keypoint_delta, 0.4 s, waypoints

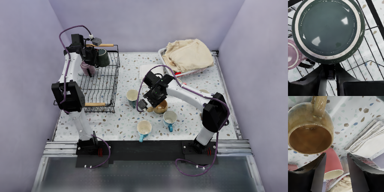R 64 829 459, -17 97 19, -66 -25 71, 42. L -310 774 675, 29 76 58, 90 -1 -43, 13. Camera 957, -1 87 49, 100 1 0

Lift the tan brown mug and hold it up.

R495533504491500507498499500 L503535510487497511510496500
